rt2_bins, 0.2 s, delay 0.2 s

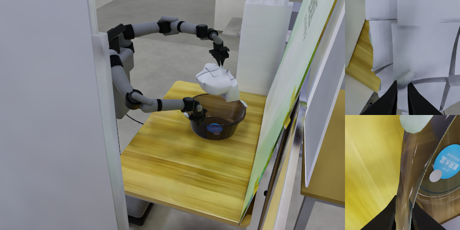R 508 -14 133, 7 27 -96, 27 92 28, 13. L 562 184 434, 19 0 -98, -83 -53 -16, 12. Camera 889 -1511 1250, -28 77 -56, 94 34 0

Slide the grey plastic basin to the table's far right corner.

0 122 88 128 128 127 108 255 128 128 128 128 128 128 255
